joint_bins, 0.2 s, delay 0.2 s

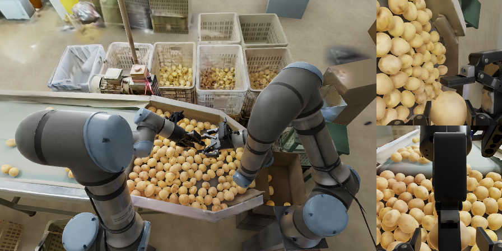R joints -46 -133 -140 62 122 -17, 367 -18 62, 16 89 -43, 98 -18 0, 69. L joints -99 -109 -132 -31 40 1, 365 -19 61, -14 -76 -64, -11 -63 77, 44. Camera -123 36 950, 56 -1 -83, -6 -100 -3

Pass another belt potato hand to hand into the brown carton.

128 128 128 127 129 128 25 128 128 128 128 128 128 186
